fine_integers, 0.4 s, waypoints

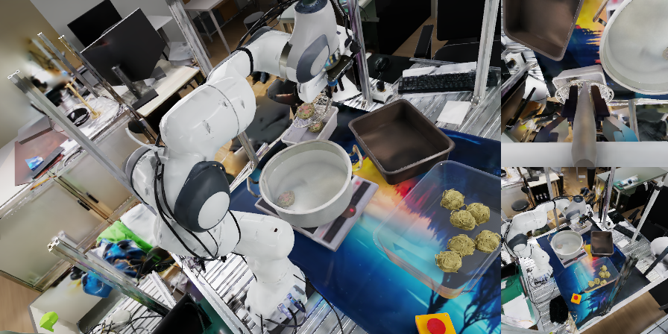R 473 65 441, 21 25 -94, -98 11 -19, 12. Camera -93 -518 1006, 26 70 -66, 69 -62 -38
47331,6518,44125,-18981,20685,592,1200

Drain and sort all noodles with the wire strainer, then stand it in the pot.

54562,10632,38615,-20233,19067,-733,0
